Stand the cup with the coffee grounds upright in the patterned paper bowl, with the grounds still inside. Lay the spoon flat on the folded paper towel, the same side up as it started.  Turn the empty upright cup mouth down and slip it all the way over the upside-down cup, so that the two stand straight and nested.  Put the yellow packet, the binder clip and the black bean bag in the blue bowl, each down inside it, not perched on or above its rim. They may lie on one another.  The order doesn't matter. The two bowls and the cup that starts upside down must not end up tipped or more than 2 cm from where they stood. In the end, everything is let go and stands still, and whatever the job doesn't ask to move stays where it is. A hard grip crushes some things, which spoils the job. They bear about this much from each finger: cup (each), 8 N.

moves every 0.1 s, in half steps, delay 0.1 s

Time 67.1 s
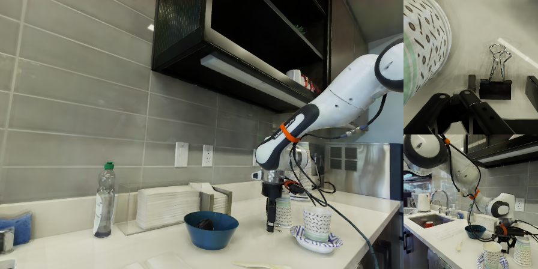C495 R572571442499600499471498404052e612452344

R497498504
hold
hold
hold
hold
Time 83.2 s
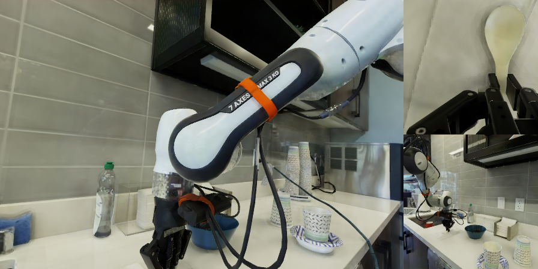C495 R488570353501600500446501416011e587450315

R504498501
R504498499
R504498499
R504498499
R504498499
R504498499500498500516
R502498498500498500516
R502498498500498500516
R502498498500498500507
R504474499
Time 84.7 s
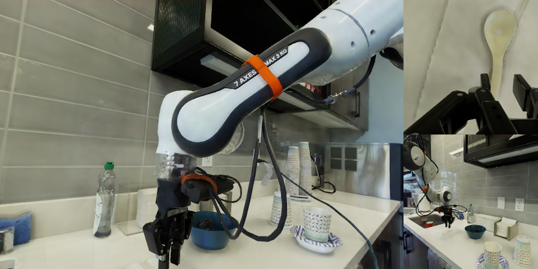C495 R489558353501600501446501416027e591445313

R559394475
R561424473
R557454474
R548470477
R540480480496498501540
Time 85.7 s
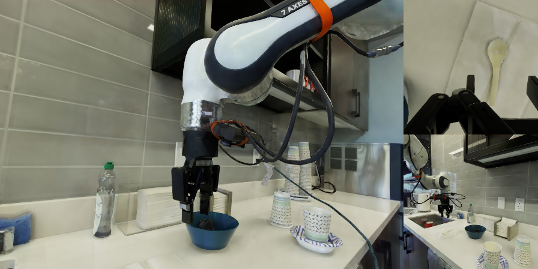C495 R501535349502600502446503416059e607434306

R509500491495498503521
R507502493495498503513
R507502493495498503505
R505502493
R505500495
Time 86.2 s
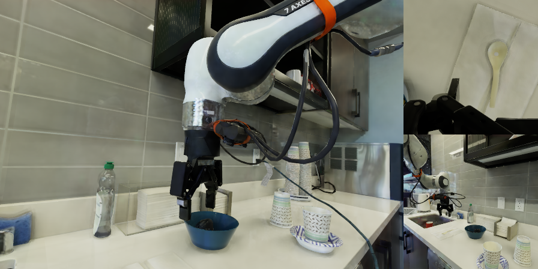C495 R502535349502600501446503416084e608434305

R501500496
hold
R496500497
R496502497
R496502499
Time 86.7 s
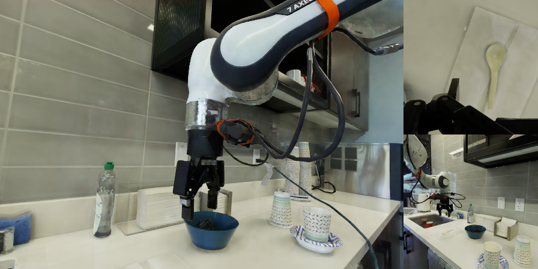C495 R502535348501600500447500415084e609433305

hold
hold
hold
hold
hold
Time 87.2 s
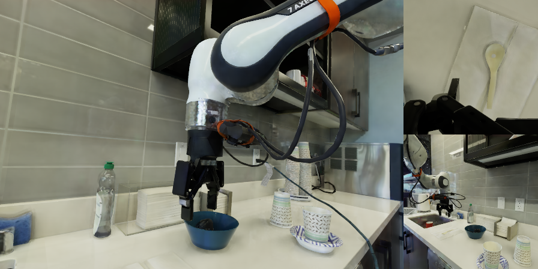C495 R502535348501600500447500415084e609433305

hold
hold
hold
hold
hold
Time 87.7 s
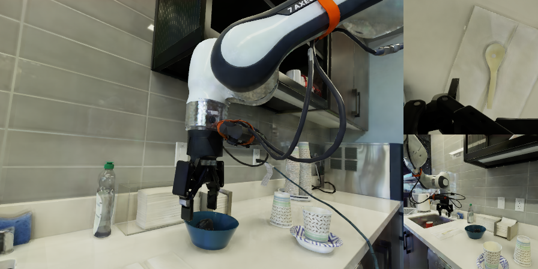C495 R502535348501600500447500415084e609433305

hold
hold
hold
hold
hold
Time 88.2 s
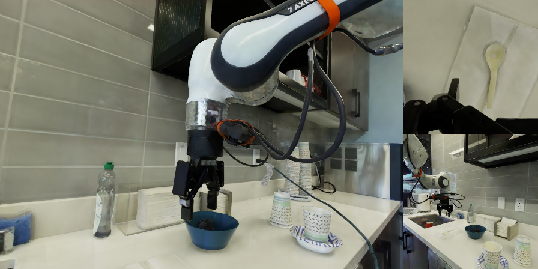C495 R502535348501600500447500415084e609433305

done
